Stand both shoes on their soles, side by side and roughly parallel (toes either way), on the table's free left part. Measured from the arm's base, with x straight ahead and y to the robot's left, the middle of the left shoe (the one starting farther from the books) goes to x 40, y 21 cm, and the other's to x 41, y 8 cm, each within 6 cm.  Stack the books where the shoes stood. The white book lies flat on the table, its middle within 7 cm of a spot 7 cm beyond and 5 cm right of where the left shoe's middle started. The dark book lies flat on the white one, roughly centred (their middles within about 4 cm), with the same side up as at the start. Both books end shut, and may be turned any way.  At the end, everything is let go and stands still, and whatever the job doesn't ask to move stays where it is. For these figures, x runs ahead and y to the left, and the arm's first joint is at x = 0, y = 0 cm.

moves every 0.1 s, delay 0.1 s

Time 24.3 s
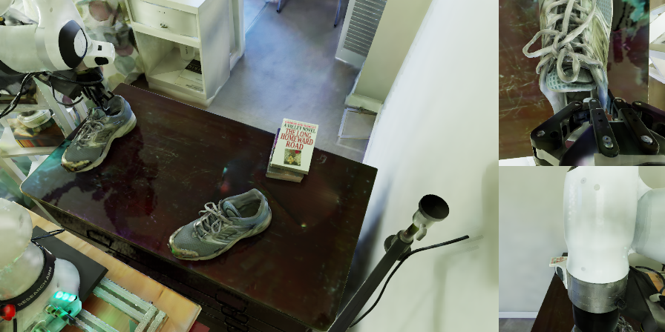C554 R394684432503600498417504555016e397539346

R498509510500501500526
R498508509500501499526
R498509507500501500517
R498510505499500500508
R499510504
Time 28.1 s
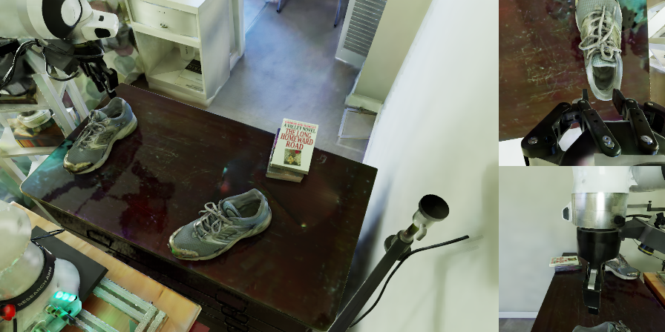C554 R405660425503600498420504560042e395530326

R566503441500507499500
R564502442500506499500
R564502444501506499500
R565502444501506498500
R567503444501506498500
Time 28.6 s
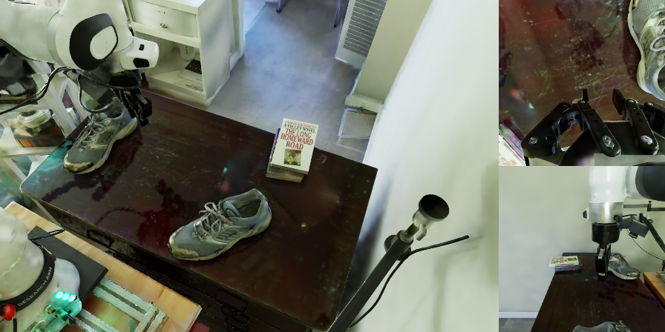C554 R433662401502600496427504569042e397527313

R568503444500506497500
R569503444499506497500
R569503444499506497500
R570503445499506497504
R570503445499505497500
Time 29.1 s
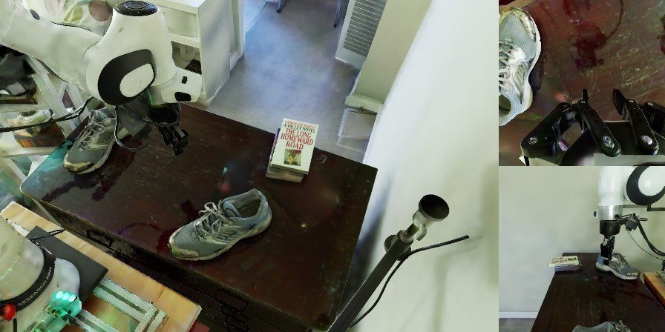C554 R457664379501600496435504576042e398527307

R571504445499505497505
R572505445498505497500
R574506446497506497500
R577507446496506497500
R574508451496505497500
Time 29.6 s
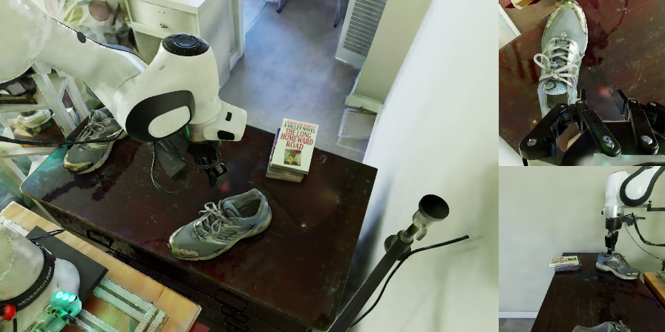C554 R480665358502600498443503582046e402527305

R569509455496504498500
R556508467496503498500
R545507477497502499500
R531506489497501499500
R522504495
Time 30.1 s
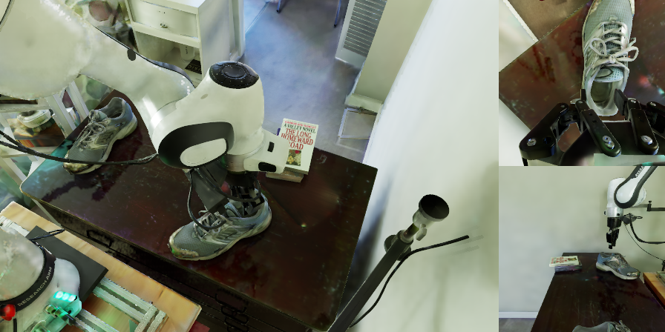C554 R498666343503600496447505585046e409529308

R516503498
R514502499
R513502499
R513502499
R511502499
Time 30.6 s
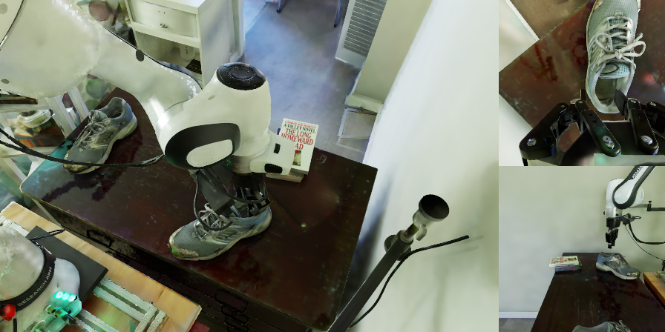C554 R500666342503600495448506585046e411529310

R508502498
R504502499
hold
hold
R498499501
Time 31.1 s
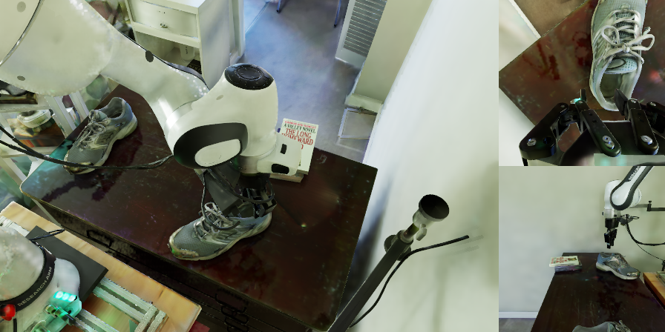C554 R503667342504600493448508585046e413530312

R498498501
R498498501
R498498500
R498498500
R499498500
R499498500
R498498500
R498499500
R498499500
R498500499
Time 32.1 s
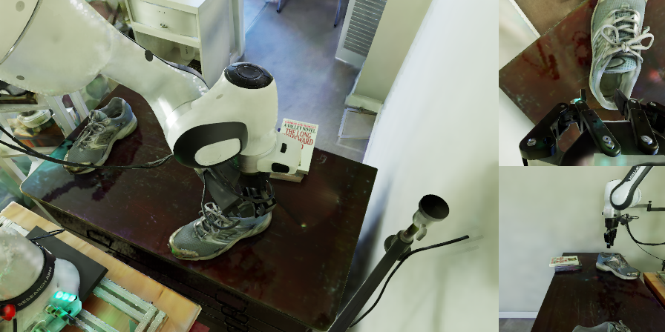C554 R503667342504600494447508585046e413530312

R498501499
R498501499
R498501499
R498500499
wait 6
R499511497
R498522495
R499537494500501500500
R502549495
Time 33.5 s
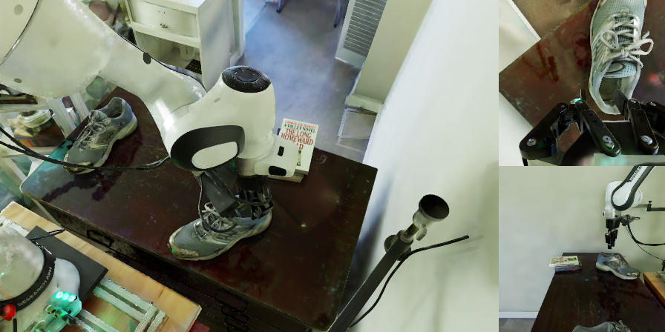C554 R501669341503600494448507585046e413530312

R504550497
R506546499
R508538501
R509531502
R509521502
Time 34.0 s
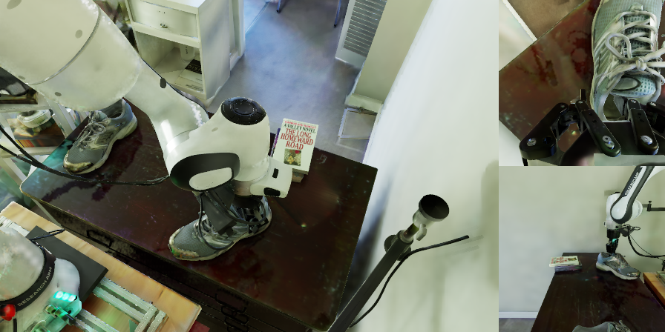C554 R500683340503600494448507585046e420534319

R510514502
R510508502500501498460
R511506502500501498460
R510505502500501498460
R510505502500501499466
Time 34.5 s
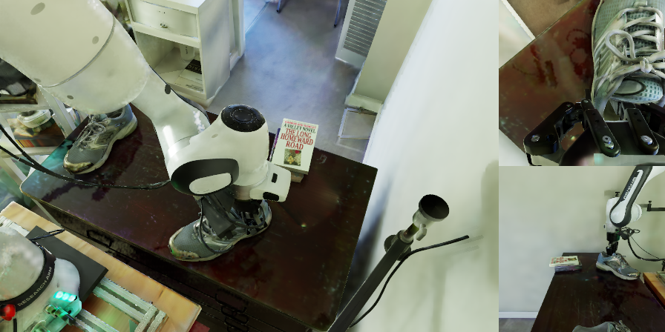C554 R500686340503600493448507585030e423535321

R508505502500500499475
R506505501500500499484
R504504501500500499487
R504504501500500499488
R504504501500500499488
R504504501
R504504501
R504504501
R504504501
R504504501
R504504501
R504504501
R504504501
R504504501
R504504501
R504504501
R504504501
R501493505
R497482508
R488470518500497499490
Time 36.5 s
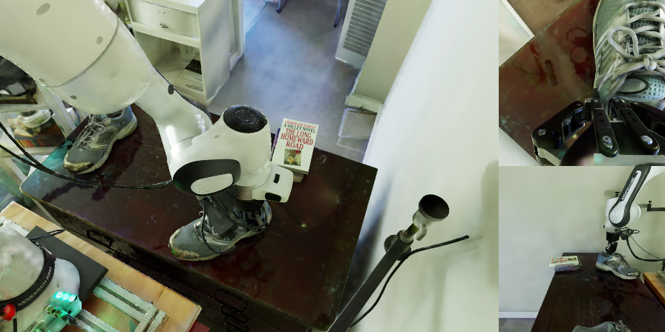C554 R501686340503600494449507586012e423535321

R477459527500495500490
R460462540500492501490
R447468548500489501490
R435479554500486501490
R429488556500484500490
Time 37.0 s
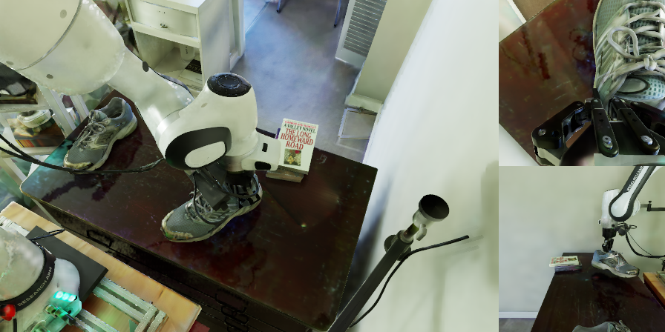C554 R494678353505600495440507580012e416532319

R428492556499484500490
R430493556499483500490
R433493556500483499490
R435493555500483499490
R437493555500483499490
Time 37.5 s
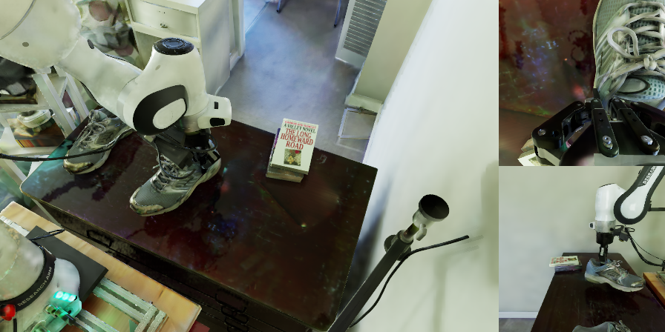C554 R469678378505600496423506564012e408530320

R438493555500483499490
R440495555499483498490
R443497556499484498490
R453506548499488498490
R463515541498491499490
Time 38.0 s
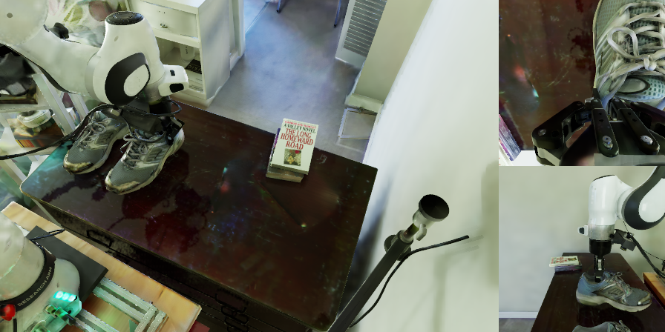C554 R447677398505600498412506546012e404530324

R476523529498495499490
R486527522498497498490
R494525514
R498521509
R501512506
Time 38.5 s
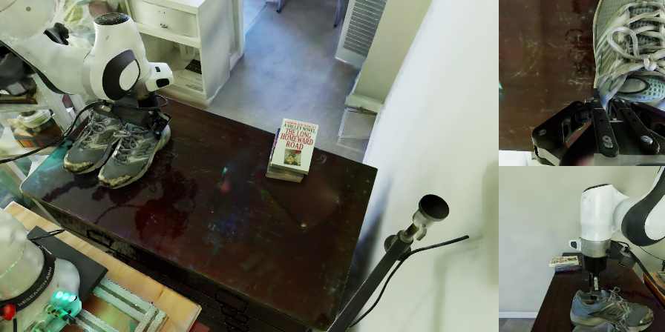C554 R435685409505600497408506538012e405534335

R501504505
R501505504500501498536
R501505504500501498536
R501505504500501498535
R501504503500500498526
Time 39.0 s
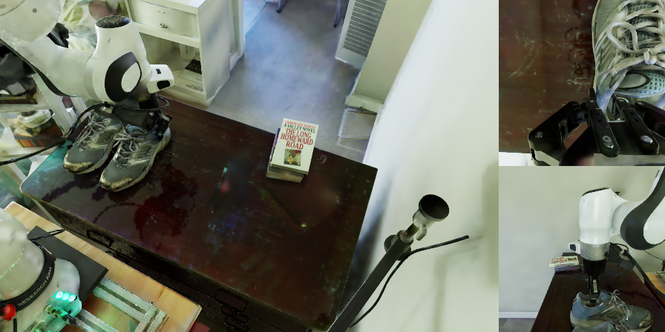C554 R435687409505600497408506538026e406535337

R500502501500500498517
R500500500500500499508
R501498499
R502497498
R502498498
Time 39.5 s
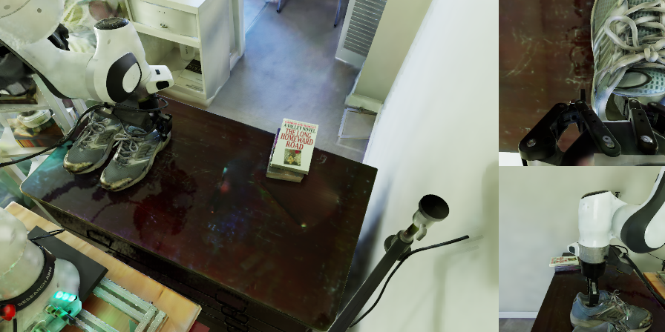C554 R435688410507600497408507538048e406536339

R501498498
R499498499
R499498499
R499498499
R499498499
R500498499
R500498498
R499498498
R499499498
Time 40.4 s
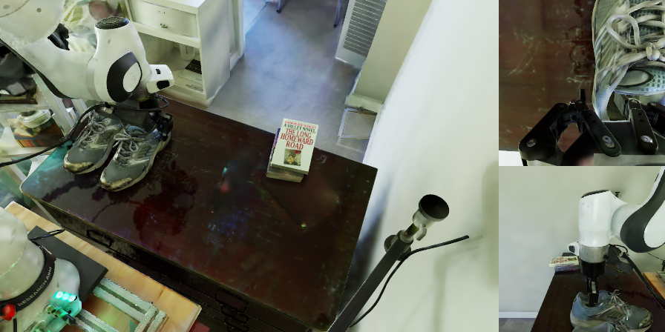C554 R435688411507600497408507539048e406536339

R499500497
R499500497
R499500497
R499500498
hold
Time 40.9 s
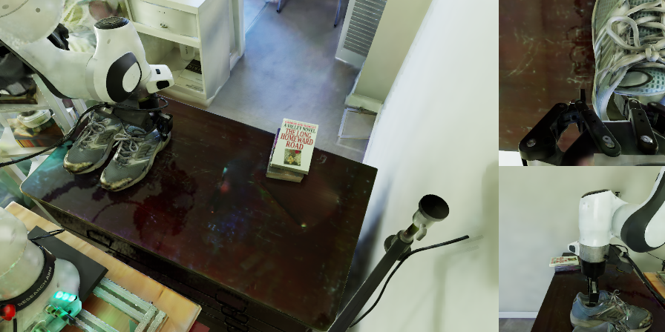C554 R435688410507600497408507539048e406536338

hold
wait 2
R500487500
R500473500
R501452500
R502435500500501500500
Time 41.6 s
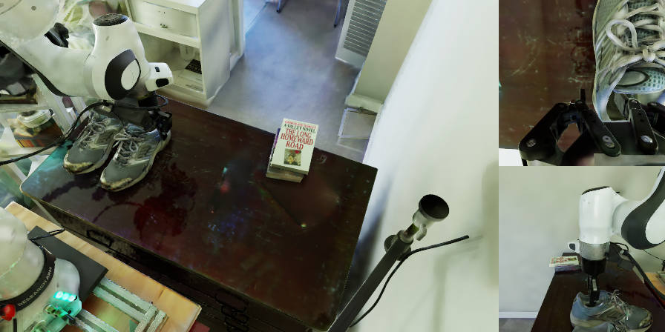C554 R436684410507600497408508538048e405535335

R511436500501505500500
R520443500502509501500
R542464497502516501507
R563483496502522500507
R581497495502527500512
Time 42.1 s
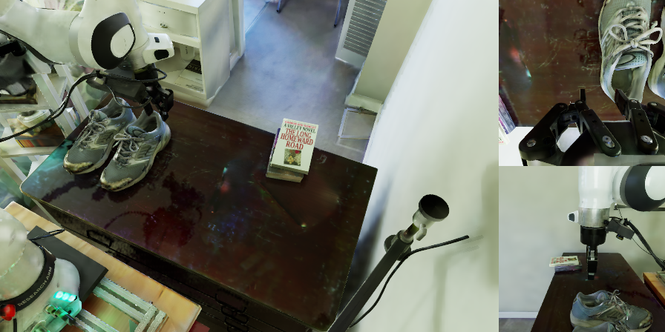C554 R443664408509600498412509546050e401529322

R589506497502531500507
R592510500502532500509
R593513503503533500500
R594514505503533500509
R596515506503533499505
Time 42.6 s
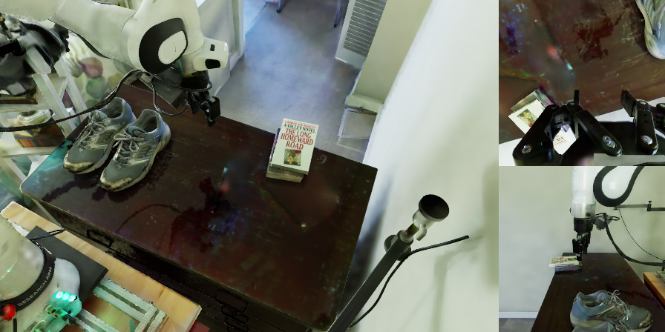C554 R475662403510599499434507575064e408532325

R597515506502533499509
R598515506502534499505
R598515505502534500509
R599516505503534500505
R600517505503533500509
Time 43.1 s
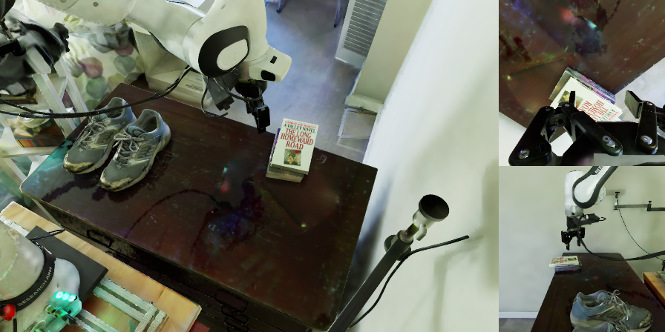C554 R509663400512599499469505595076e421540335

R601518505503533499505
R595518506502531500508
R588519507502529500500
R570519509502523500505
R555519510502518500500
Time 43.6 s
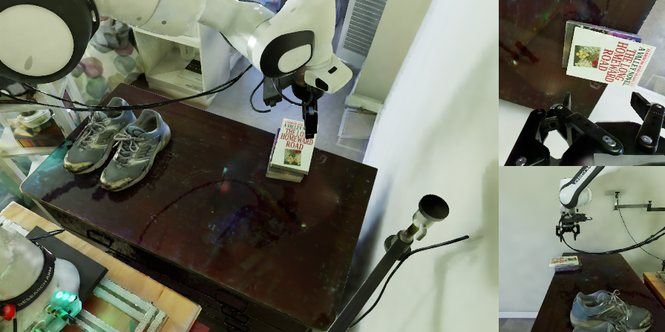C554 R542663398514599497506502600088e436553343

R535517511501511501500
R520515511501507501500
R512513510501505501500
R507512508501504501500
R505512506501503502500
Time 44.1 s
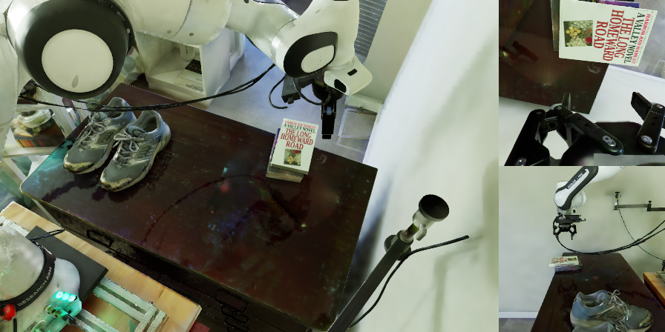C554 R552665399514599497516501599089e442561346

R504512505501503502500
R505512504
R505509502
R503505501
hold
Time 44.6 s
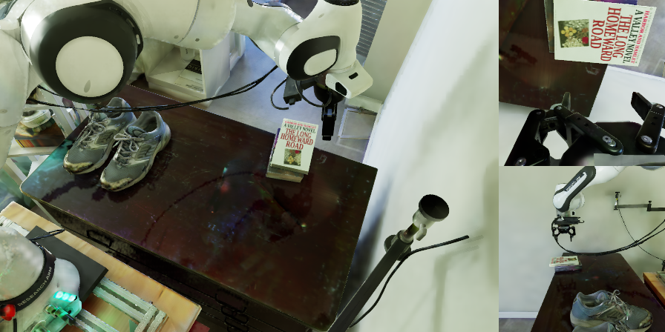C554 R553668400513599497518501598089e444564347

R499497501
R498497500
R498497500
R497499499
R497499499
